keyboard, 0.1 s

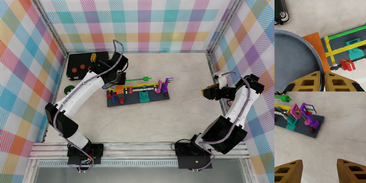R 353 719 422, -54 64 54, 82 26 52, 42. L -108 715 489, 7 88 47, 99 1 -17, 4. Camera 960, -1 87 50, 100 1 0

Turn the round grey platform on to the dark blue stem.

L> f3 x4
